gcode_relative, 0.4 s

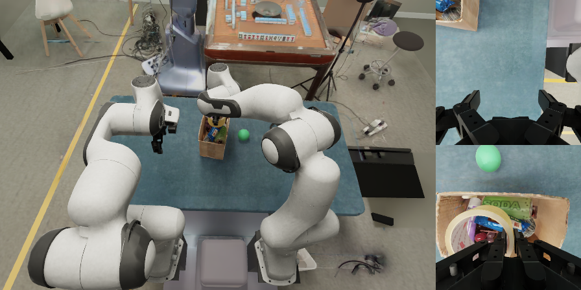R 537 32 200, -2 0 -100, -100 8 2, 10. L 330 250 313, -2 0 -100, -100 1 2, 85. Camera -199 33 1148, 53 -1 -85, 2 -100 3

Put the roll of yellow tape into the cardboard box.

T1 G91 G1 X0.1 Y0.3 Z-19.2 A0.0 B0.0 C0.0 S0.0
